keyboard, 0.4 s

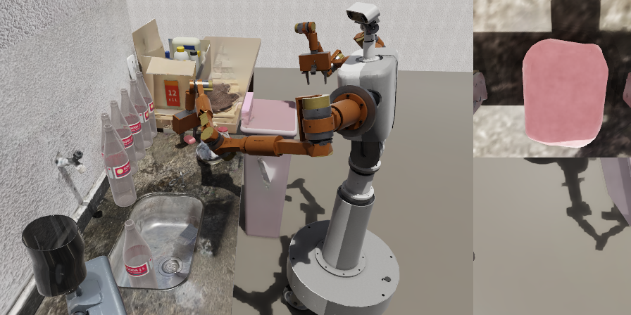R 428 694 1729, 19 97 -15, -86 23 46, 84. L -230 834 1387, -14 98 13, 68 0 74, 69. Base. Head 36 38. Camera 862, 0 56 83, 100 0 0

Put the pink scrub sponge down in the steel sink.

L> f6 s1 x6
